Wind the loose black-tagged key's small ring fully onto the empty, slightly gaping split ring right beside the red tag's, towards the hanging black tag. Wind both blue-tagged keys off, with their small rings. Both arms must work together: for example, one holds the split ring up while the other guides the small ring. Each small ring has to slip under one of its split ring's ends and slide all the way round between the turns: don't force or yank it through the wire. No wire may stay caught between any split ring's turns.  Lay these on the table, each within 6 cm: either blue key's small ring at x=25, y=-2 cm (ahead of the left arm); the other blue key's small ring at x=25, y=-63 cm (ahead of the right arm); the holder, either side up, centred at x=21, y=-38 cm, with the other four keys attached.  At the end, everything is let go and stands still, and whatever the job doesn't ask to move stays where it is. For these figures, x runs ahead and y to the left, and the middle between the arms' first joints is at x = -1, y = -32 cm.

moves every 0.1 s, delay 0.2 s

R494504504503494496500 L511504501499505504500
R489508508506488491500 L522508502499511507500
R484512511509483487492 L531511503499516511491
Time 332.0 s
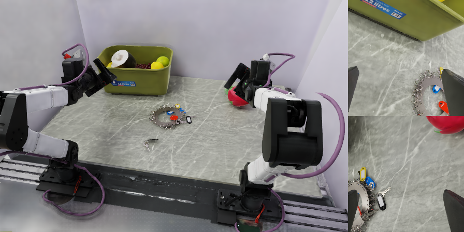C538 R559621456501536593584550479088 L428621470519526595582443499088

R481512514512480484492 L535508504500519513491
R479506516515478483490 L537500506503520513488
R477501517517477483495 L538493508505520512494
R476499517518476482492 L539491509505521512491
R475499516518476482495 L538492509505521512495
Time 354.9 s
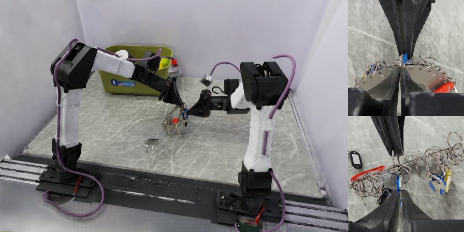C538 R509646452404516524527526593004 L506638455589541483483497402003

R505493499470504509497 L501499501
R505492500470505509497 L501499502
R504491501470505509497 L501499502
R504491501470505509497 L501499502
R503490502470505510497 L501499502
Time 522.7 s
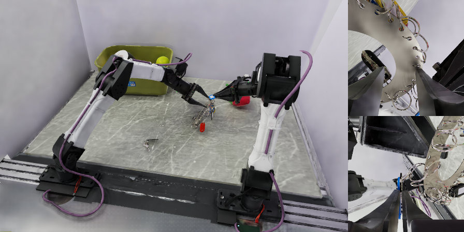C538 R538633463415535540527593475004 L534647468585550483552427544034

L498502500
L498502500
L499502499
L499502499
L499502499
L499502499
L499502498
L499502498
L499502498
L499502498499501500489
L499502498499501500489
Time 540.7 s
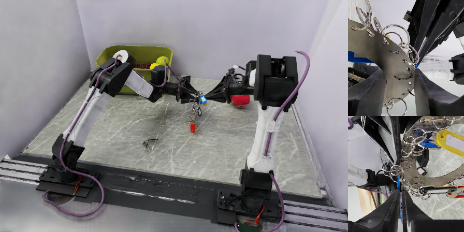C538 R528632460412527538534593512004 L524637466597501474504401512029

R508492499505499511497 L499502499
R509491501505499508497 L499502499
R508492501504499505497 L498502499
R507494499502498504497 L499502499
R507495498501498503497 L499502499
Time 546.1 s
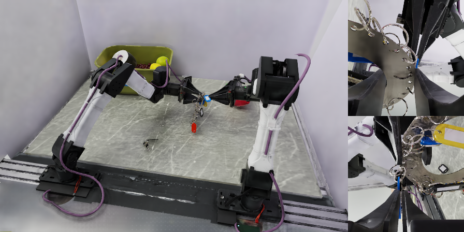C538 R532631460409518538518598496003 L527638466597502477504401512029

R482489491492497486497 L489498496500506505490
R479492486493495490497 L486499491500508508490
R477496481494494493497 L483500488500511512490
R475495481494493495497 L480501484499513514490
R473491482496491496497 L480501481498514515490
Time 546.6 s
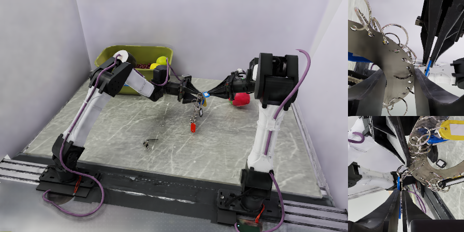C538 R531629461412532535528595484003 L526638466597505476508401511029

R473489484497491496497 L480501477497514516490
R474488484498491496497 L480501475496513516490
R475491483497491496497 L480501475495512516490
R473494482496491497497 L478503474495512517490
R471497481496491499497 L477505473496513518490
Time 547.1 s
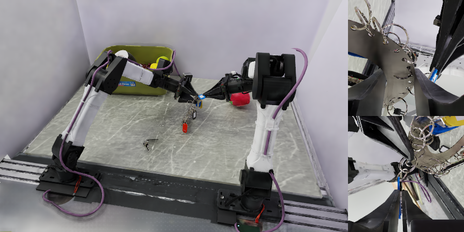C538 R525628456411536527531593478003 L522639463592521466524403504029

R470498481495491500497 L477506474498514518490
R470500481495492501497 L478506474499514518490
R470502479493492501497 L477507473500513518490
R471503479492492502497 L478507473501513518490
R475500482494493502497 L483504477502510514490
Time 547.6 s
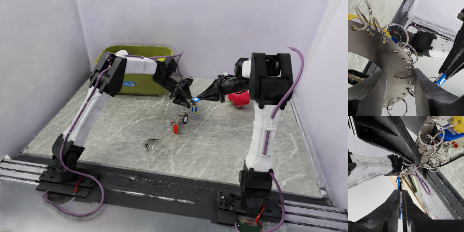C538 R519630453410539520534591476004 L516641458581536453541409499029

R477500484494494502497 L486503480503509513490
R479500484494494502497 L488503482504508512490
R479499485495494502497 L490502485504507512490
R481497487496495502497 L492501488503506510490
R483499487496495502497 L494502489502504509490
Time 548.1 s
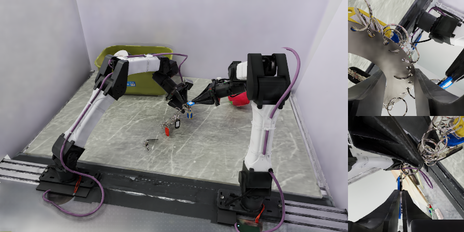C538 R514632449410540514535589472004 L511644452569548446552415490029

R484500488496495502497 L495503490502502508490
R484501489497495502497 L496504491502501508490
R484503489497495502497 L496506491502501509490
R485501490498495503497 L497504494503500508490
R486498491499496503497 L498500496503500506490
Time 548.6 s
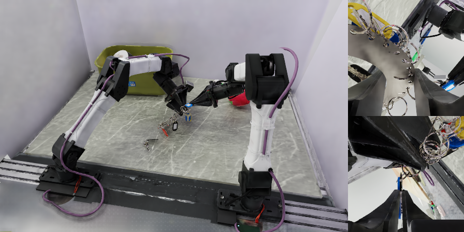C538 R512634448409541511536588469004 L509645450564552443555417487029

R487496492500496502497 L498499498503499505490
R487494492500496502497 L499497499504499505490
R487493493501495502497 L499496499504499504490
R488492493501496503497 L500495500504499504490
R490492494501496503497 L500494500504499503490
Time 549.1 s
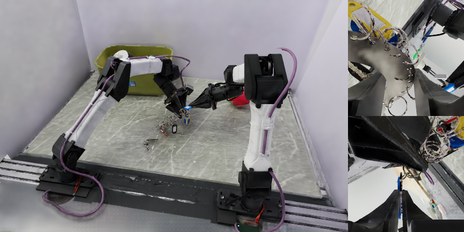C538 R511635447409541510536588468004 L509647448562553442557419488029

R493492496501497503497 L501493501505499503490
R496493497500498503497 L501492501504499502490
R497492498 L502492501504499502490
R498493498 L502491501504499502490
R498493498 L502491501504499502490
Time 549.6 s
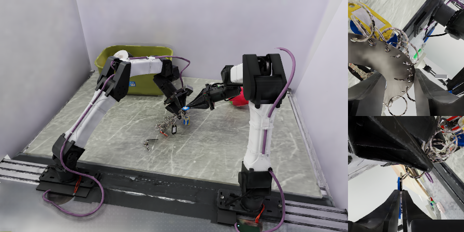C538 R509636446409541508537588469004 L508648448561554442559420488029

R498493498 L502491501504500501490
R499493499 L502492501504500500490
R499493499 L502492502503500499490
R499493499 L503492502
R499494499 L503493501
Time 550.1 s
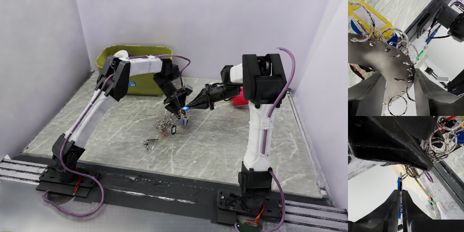C538 R509635445409541507537588469004 L508648448559557444562423486029

R500495500 L504494501
R500495500 L503495501
R500496500 L503495501
R500497500 L502496500
R500498500 L501497499
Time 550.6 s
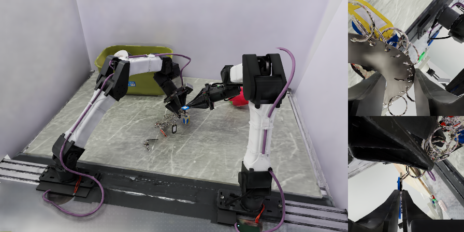C538 R508634445408539507536588469004 L508647449560558445562423485029

L501498499
hold
hold
hold
hold
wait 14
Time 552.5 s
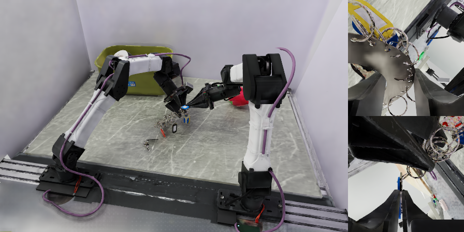C538 R508634445408538506535588469004 L508646448560558444561422485029

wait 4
L500501500497499498490
L501501500494499495490
L501501499492499493490
L502500500491499492490
L501501500489499491490
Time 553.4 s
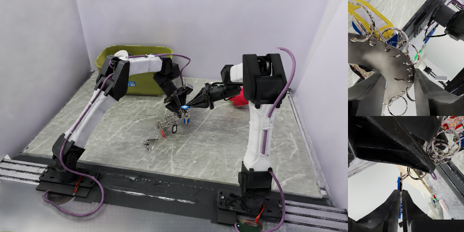C538 R508634445408538506535588469004 L508646448561555443560421487029

R500502501 L501502500487499490490
R501504501 L501504500488498492508
R501506502 L500506500489498495500
R501507502 L500507500491499497500
R501507501 L501506502494499498500
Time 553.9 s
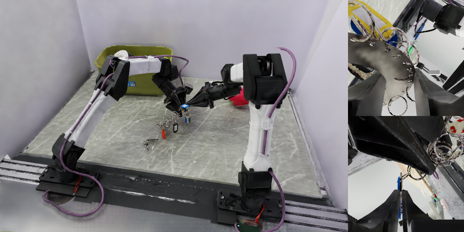C538 R508632445407537506533589470004 L509645447566546440553415493029

R501506501 L501506502494499498500
R501506502 L501506502494499498514
R501506501 L500506502495499499505
R501506501 L500504502497499499500
R501506501 L500498502499499499494
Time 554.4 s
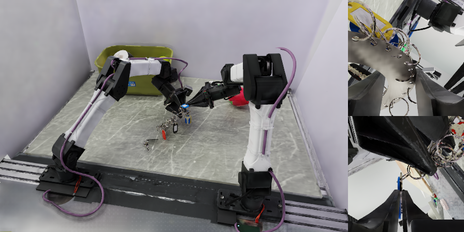C538 R508632445407537506534589470004 L509647447567541438551414498040

R500505500 L499498503
R500505500 L499499502
R500504500 L499499502
R501504500 L500499501501500500505
R501504500 L500499500501500500505
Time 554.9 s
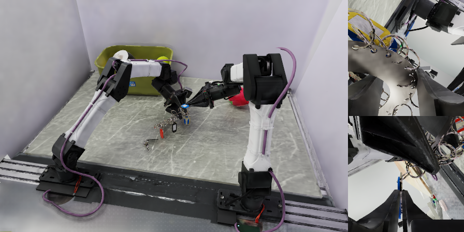C538 R508632445408538507534589470004 L509647448568540438550414500035

R501504500
R500504500
R500504500
R500503500
R500503500 L497496501500499501500
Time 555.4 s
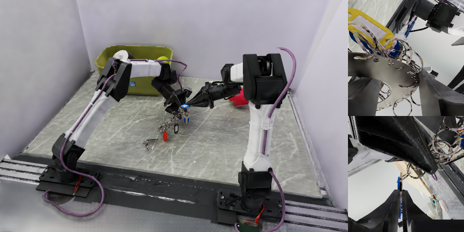C538 R508633445408538507534589470004 L509647448568540439550413499039

L493494505500497501500
L488491509500491501500
L483488514500485501500
L484483514509486500500
R500495498 L490479517521491498500
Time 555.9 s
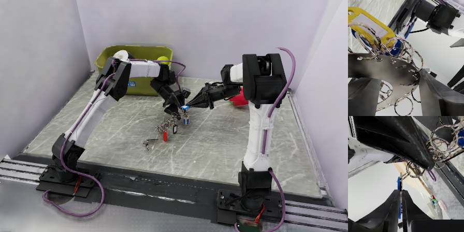C538 R508634445408539507536588469004 L507648449569540440552414503040

R499495498 L496481515528495498500
R499495498 L498484510530498499500
R499495498 L496486505530498501500
R500495498 L496487504531499501500
R500496498 L496487503532499501500
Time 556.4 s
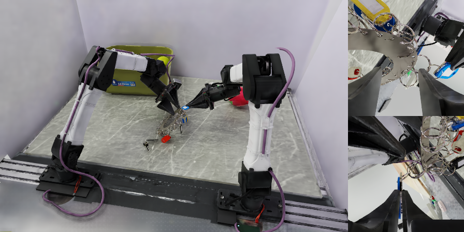C538 R508635445409540507536588469004 L501644452574551457552415490040

R500496499 L497486503533500500500
R500497499 L499487501534500500500
R500497499 L499487501535501500500
R500498499 L500487501535500500500
R500498499 L500487503535500500500
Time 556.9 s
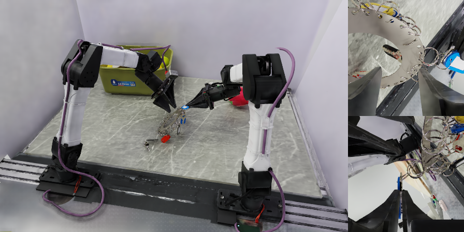C538 R508634445408539506535588469004 L497641452573565477556425464040

L500487503535500500500
L501487504535500500500
L501487503535500499500
L502486504536500499500
L502486504536499499500
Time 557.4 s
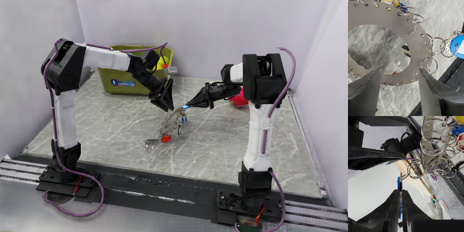C538 R508633445408538507535589469004 L495639448570571500557444440040

L504484505536499499500
L504484505536498498500
L504483505536498498500
L504483505536498498500
L505482505536498498500
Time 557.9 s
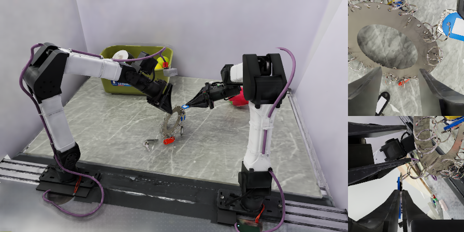C538 R508633445408538507535589469004 L494639444568569524557471423040

L507481506536497497500
L506481506536497497500
L507480506536496496500
L507478506537496495500
L508477506537496494495
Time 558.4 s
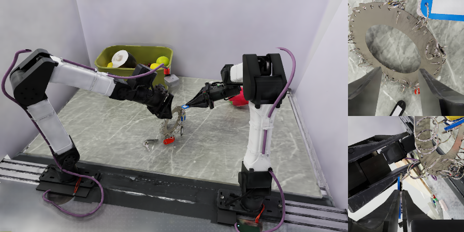C538 R508633445408538507535589469004 L494640440567560545555502416040

L508476506537496494495
L508475506536496493500
L509476505536496493500
L509481504534496494500
L508484503531495495500
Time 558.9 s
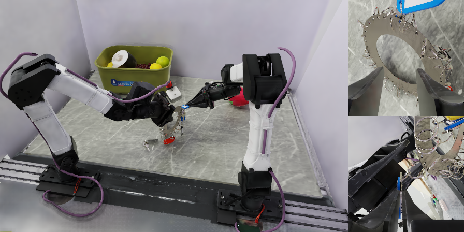C538 R508633445408538507535589469004 L496640438568540562552534421035

L506481504526495493500
L506479504524496492500
L505479502524496492500
L505483500523497493500
L503484498517497493500
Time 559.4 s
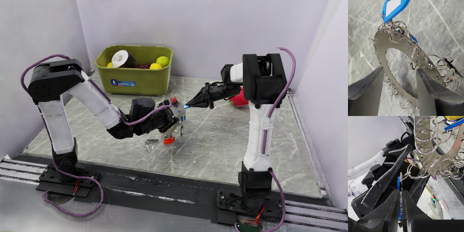C538 R508633445408538507535589469004 L499642438567521571550557435035

L500481500512497492500
L498479500507497491500
L498483499504498492500
L498489498502498494500
L498493498502499495500
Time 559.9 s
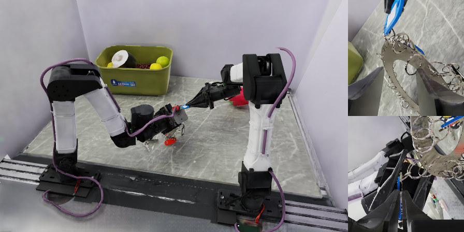C538 R508633445408538506535589469004 L501640438567508574552566446035

L498494498501499496500
L499496499
L499499499
hold
hold
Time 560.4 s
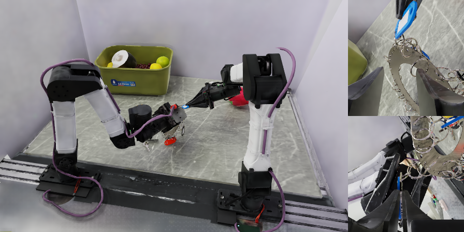C538 R508633445408538506535589469004 L500638438566504575555565448035

hold
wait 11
R502501496 L502500495
R504501493499501500497 L504499489
R506501489 L506497485
R506498488500502501497 L506495484
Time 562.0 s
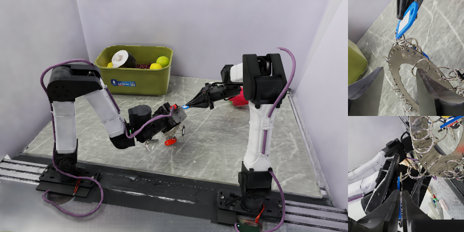C538 R508634444408538506535588468004 L500638437567504574555565447035

R508494489 L505494488
R509493489502502501497 L505493492500497498500
R508492491502502502497 L506492494500497497500
R508493489 L508491494500497497500
R507494488501501502497 L510492493500497497500
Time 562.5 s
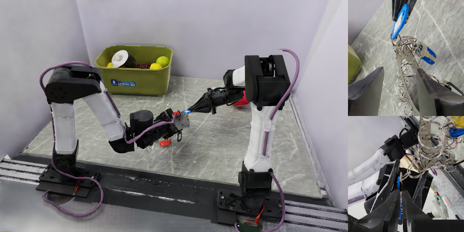C538 R510635439408539507534587464004 L502639430568506573552566446035

R507494488502501503497 L511493493500498497500
R507493487501501503497 L511495493500498498500
R507493487501501503497 L510496493500498498500
R507492488501500503497 L511495494500498497500
R506492488501500504497 L510495494500498497500
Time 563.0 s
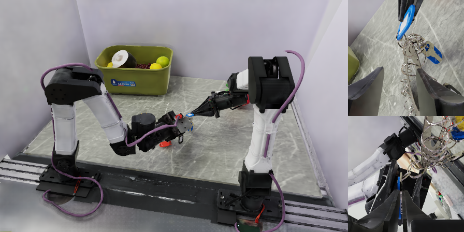C538 R513636435408539508533586461004 L504639427568505573553566446035

R505492489501500504497 L509495496500497497500
R504492489500500504497 L509493496500497497500
R504491489501500504497 L510492496500498497500
R504491489501500505497 L510493496500498497500
R502491491501499505497 L508494498500498497500
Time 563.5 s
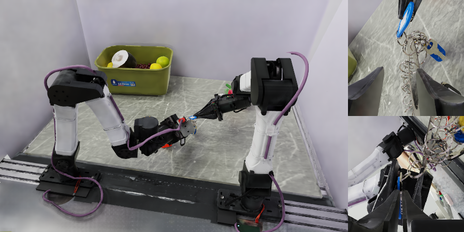C538 R515637432409539510533586460004 L506640423568505573553566447035

R501490494501499505497 L506496500
R499490497501499504497 L505495501500498498500
R499490497501499504497 L505493501500498497500
R499490498501499504497 L505493501500498497500
R499490498501499504497 L505493501500499497500
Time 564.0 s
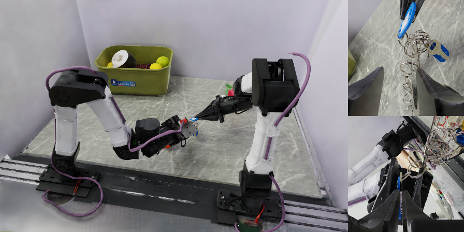C538 R516637430409539510532586459004 L507640422567505574553566447035

R500491498502499504497 L505494501
R500492499502499503497 L503497501
R500495500 L501498501
R500497501
R500498502
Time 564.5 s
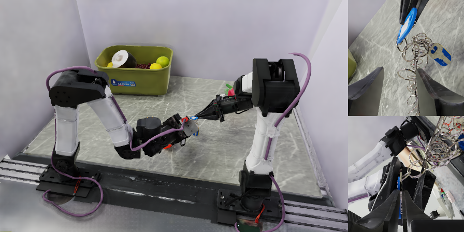C538 R516635429407536509530587461004 L508638423567504574555565448035

R500499502
R500499502
R500499502
hold
hold
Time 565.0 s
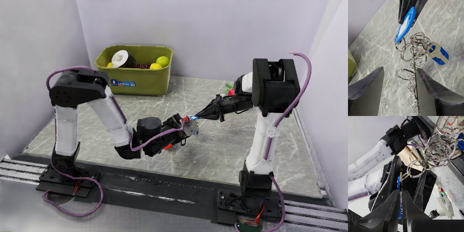C538 R516634429407536509530587461004 L509638423567503574555565448035

hold
hold
hold
hold
hold
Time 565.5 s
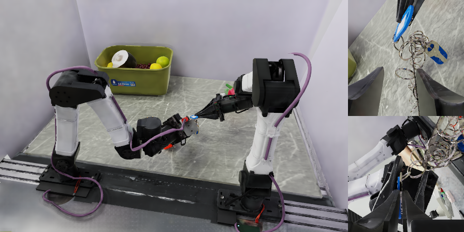C538 R516634430407535509529588462004 L509638423567503574555565448035

R500501500494504500497 L501500499
R500501500490508500497
R500501499485511500497 L502501499
R501502498483513499497 L502501500
R501503500483514499497 L502501500
R501505501482514498497 L503502500
R501507502482515497497 L504502499
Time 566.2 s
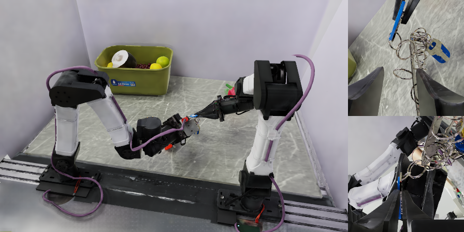C538 R516632429407535513524583449004 L509638423567503574555565448035

R502508504482515497497 L504502499
R502509504482516496497 L504501499
R502510504481516496497 L504501499
R502510505486513496497 L504501499
R502510505491509496497 L503501499
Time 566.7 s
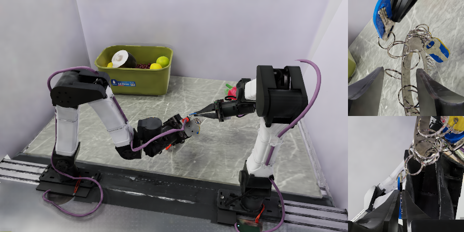C538 R516632428409537519515571431004 L509639423567504574555565448035

R502511505495506496497 L503501499
R502512504497504496497 L502500499
R502512503498503496497 L502501499
R502512503499503495497
R502511502499503496497
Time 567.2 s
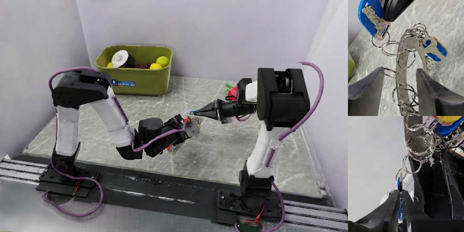C538 R516631429410539521509564424004 L510639422567504574554566448035

R502509502499502496497
R501506501
R501502501
hold
hold
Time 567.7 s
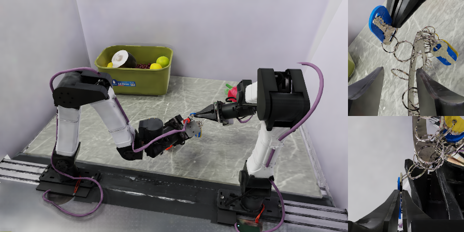C538 R516634429412542523510562422004 L510639422567503574555565448035

hold
hold
hold
hold
hold
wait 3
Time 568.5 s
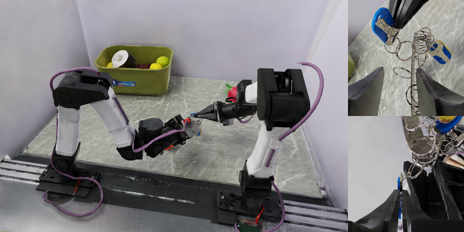C538 R517635429413543523510562422004 L510639422567503574555565448035

R499498501
R499498501
R499498501
R500498501
hold
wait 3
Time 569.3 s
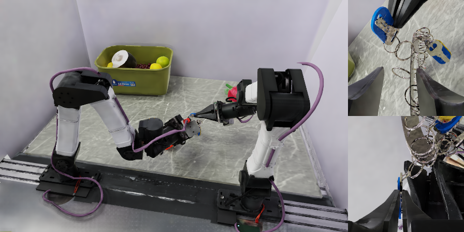C538 R517634429413543523510562422004 L510639422567503574555565448035

hold
R500500499501504501497 L502500499499494497500
R500500498501509501497 L503500499497488494500
R500500497500514501497 L504501498496483491500
R500501498499517500497 L502502498495480490500
R501502504499519499497 L498502500495478490500
R502503507499520499497 L497503501494477490500
R501504508498515499497 L495503503496482493500
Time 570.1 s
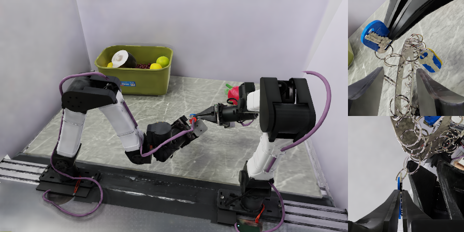C538 R517633427415541532502564423004 L514639421556501583567558454035

R502504509498511499497 L494503506497488497500
R502504510499508499497 L494505507499493501500
R502506507499506499497 L496505508499496502500
R501506505499505499497 L498505505500498503500
R501507503499504498497 L498506504500499503500
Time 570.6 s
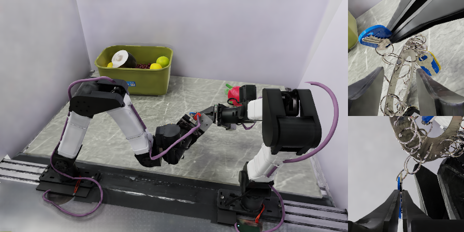C538 R517632428419541542492563423004 L514638422542499591579550464035

R501506502499503498497 L497506504500499504500
R501504502 L497506504500499504500
R501503501 L497506504500499504500
L497506504500499504500
L497506504500499504500
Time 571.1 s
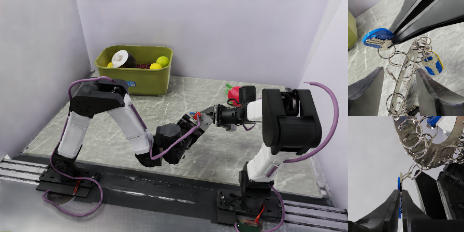C538 R517634429421542544490563423004 L515637422542499591580549464035

L497505504500499504500
L498504502
L499503500
hold
hold
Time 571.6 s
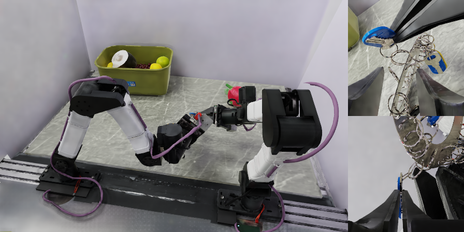C538 R517634429421543545490563423004 L514639423541500591578551464035

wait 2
L501500501501499499500
L502500503
L502499505501498499500
L503495506502497498500
L505491507502497496500
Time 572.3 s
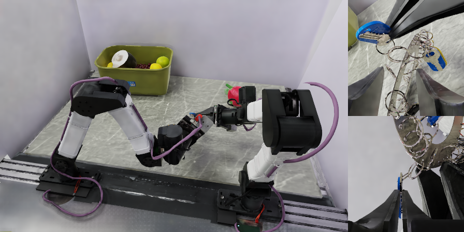C538 R517634429421543545490563423004 L514641423541501591577553465035

L506490507502497496500
L505491507502497497500
L504490508503496497500
L503491506502497497500
L502492504502498497500
